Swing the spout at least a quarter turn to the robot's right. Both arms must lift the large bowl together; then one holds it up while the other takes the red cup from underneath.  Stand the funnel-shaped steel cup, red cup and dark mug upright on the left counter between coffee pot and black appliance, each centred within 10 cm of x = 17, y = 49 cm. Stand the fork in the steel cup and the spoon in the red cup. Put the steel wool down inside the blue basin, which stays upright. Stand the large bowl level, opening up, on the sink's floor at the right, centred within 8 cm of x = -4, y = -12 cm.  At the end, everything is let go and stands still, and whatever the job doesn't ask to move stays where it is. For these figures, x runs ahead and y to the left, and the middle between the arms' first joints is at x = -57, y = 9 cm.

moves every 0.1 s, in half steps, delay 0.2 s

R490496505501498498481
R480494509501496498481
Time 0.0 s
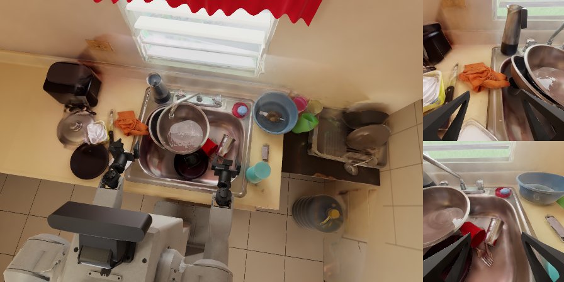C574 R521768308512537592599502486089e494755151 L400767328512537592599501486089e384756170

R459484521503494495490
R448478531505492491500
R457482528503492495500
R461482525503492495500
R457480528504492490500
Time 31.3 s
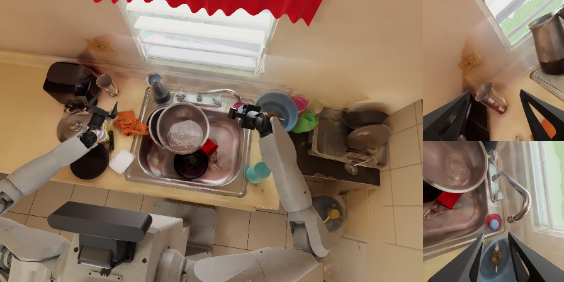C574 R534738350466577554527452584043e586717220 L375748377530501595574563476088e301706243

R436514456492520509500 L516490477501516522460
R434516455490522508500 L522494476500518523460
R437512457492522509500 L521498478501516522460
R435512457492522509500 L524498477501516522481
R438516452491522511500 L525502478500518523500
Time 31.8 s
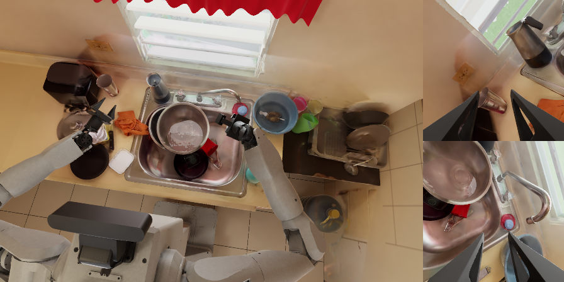C574 R522741340474579555546461579043e582724215 L380747371543509590556576466047e297698242

R454508472495512509500 L516502486500512514500
R451508472495518509500e284680480 L512498488501508510500
R436520456490526513500e221692476 L519502484499512516500
R420524439486536515500e173690470 L529506476500518523500
R413526428482542517500e146678465 L527500479501516522500
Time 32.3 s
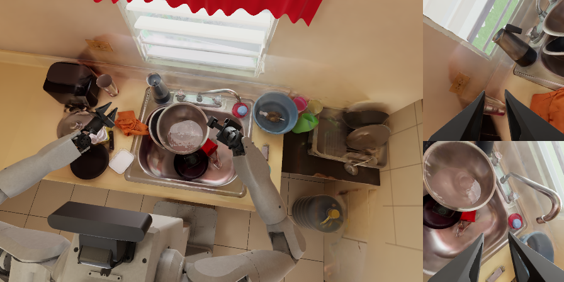C574 R514741335477580555555464575043e568738213 L385748366551516584540583460035e296695242

R406534416481548519500e116662451 L527502479500518523500
R398540406480552518500e095644436 L532504475500520526500
R405542406480550518500e110620435 L523500481502514520500
R405552403483542513500e120600415 L527500479502516520500
R405562403488534509500e132580400 L532508471499522528500
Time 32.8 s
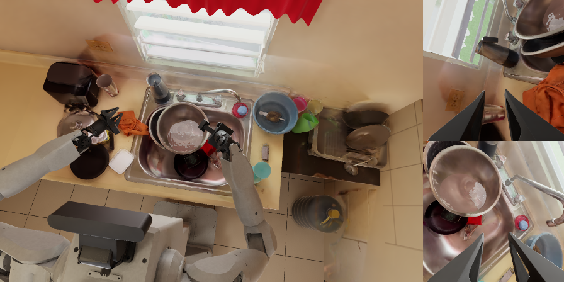C574 R505743331478580555560466572043e545754211 L393750360560528575515588456035e295692243

R411576408494518499500e167562384 L540508466501526533500
R419586415501502491500e211544371 L541500469502524532500
R426596422506488483500e264528364 L541500471503524530500
R434600431512476477500e325514361 L542504470501524529500
R441598443517466473500e386504369 L543506468500526531500
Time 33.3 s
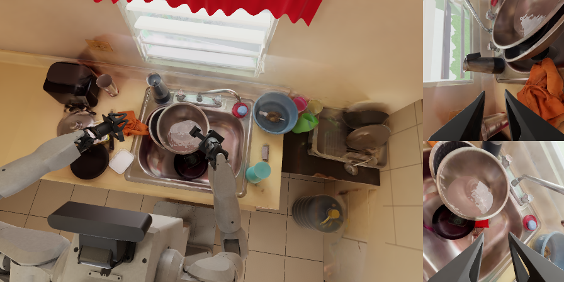C574 R496749325481580557563465570043e518764203 L401752352564544563483588456035e295691244

R450592455519460474500e449494384 L546504467500526531500
R459580468519460474500e500490408 L548500468501526529500e514526516
R474564477514466478500 L547500470501526529500e517530518
R488552488513470480500 L546508467499526528500
R493542496517470480500 L547516466498526529500
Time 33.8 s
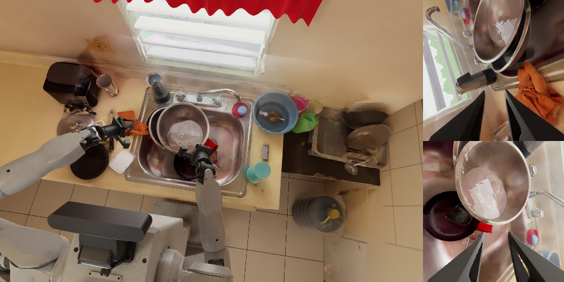C574 R484767316480575563535445576043e503764181 L409754345560563549449578463035e298694248

R487546490515468479500 L547512482501526529500
R482552487513468480500 L548512494501526529500
R486552489513468480500 L546520505501526529500
R488548493515468479500 L544528513501526529500
R493540493513474482500 L539528517502524527500
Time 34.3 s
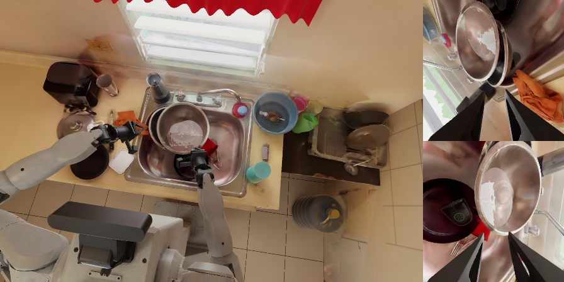C574 R480777315475569568504431572043e515762174 L418760338550579535423559477035e304702255

R495532492508482486500 L534522517501520522500
R496522495506486490500 L531516514501516517500
R496510500503492495500 L517506511501510510500
R500506500502494497500 L514506508500508507500
R499502502504496498500 L510510506501508510500
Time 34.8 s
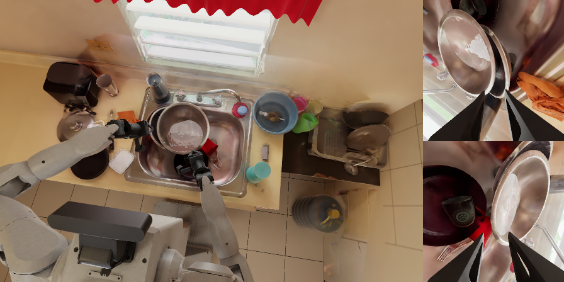C574 R478785314471567569483426565043e524760172 L426766341538588528410542491035e314710265

R499504502504496498500 L510514506501508510500
R497504501502496497500 L518510504500508507500
L511508505500506507500
L509506508502506508500
L510508506499506509500
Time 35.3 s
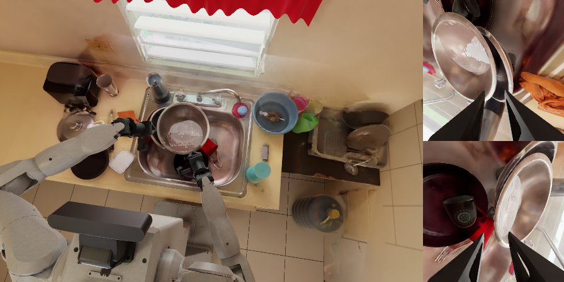C574 R478786313470566569480425563043e525759172 L428769342533591525406535497035e318712269

L509504505500504504500
L508500503
hold
hold
hold
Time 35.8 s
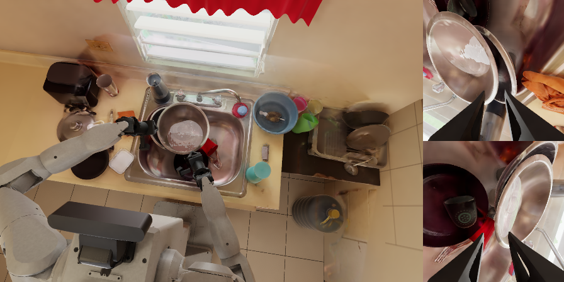C574 R478787313470566569479425563043e525759172 L430770343530592524405531500035e321714271

R500504504 L499506502
R497508508 L500510504
R492516516498498499500 L503522507
R487520525496498500500 L506532509497500501500
R487522529 L512538507
R487518529 L516536505
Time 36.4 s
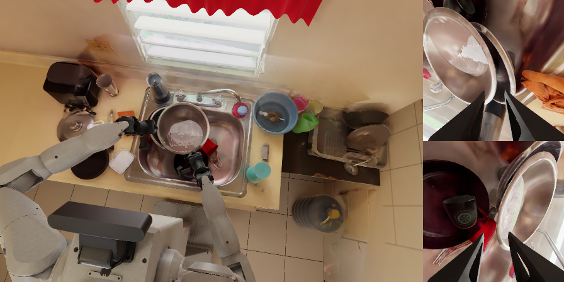C574 R477789315470567568478426564043e525760174 L429772344530592525405531500035e322714272

R486518522 L514530504
R489512514 L508520503
R490508513498500499500 L506516501
R491506511 L506516501
R490506513 L508518503
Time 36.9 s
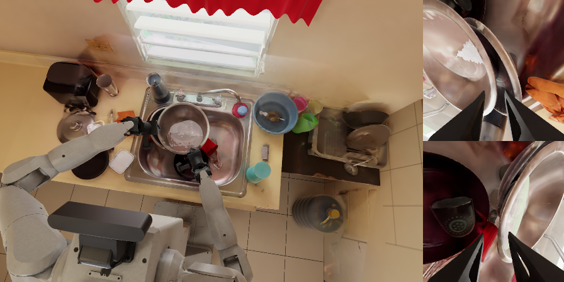C574 R476794320470568567478427565043e523762179 L431779346530592524405531500035e325717273

R493508512 L509520501
R494508510 L507514500
R493506507 L506512499
R492504509 L506512499
R491504506501500503460 L506510499498500499465
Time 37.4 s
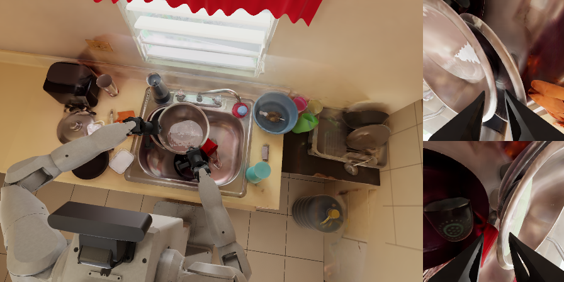C574 R475796322471569566477428565043e522762182 L432782347530592524405531500035e327719273

R493500503501500503460 L504508498498500499465
R494498501499500502471 L502506497498500499479
R498504496496500500491 L494506501501498503487
R495506497498500499491 L495504504501498503488
R494506494497500501491 L495506504501498503488
